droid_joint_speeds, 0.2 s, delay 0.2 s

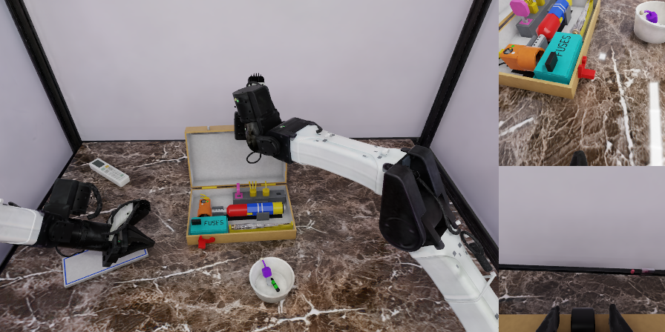R joints 48 142 131 -13 38 16, 554 -9 213, 95 6 -32, 5 -100 -3, 39. L joints -9 89 34 0 46 47, 289 227 54, 26 -78 -57, -95 -32 1, 0. Camera -169 -1 663, 76 0 -65, 0 -100 -1

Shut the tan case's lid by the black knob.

[0.00, -0.02, -0.05, 0.04, 0.00, -0.01, 0.61, 0.00, 0.00, 0.00, 0.00, -0.01, 0.00, 1.00]
